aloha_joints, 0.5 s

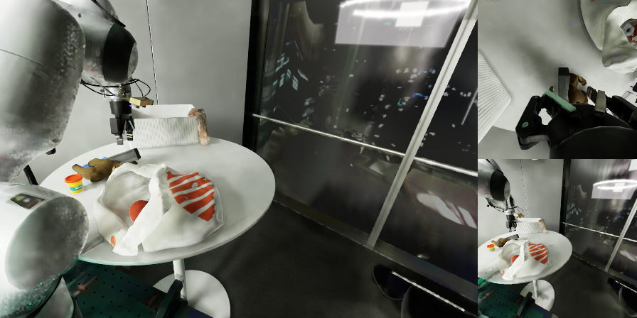R joints 15 39 29 -78 -18 102 -69, 546 387 119, -16 -13 -98, -90 -39 20, 83. Camera -60 -342 488, 84 32 -44, 38 -92 6
[0.264, 0.687, 0.498, -1.362, -0.309, 1.780, -1.204, 0.95]

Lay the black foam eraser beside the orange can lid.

[0.282, 0.760, 0.509, -1.240, -0.296, 1.723, -1.254, 0.94]
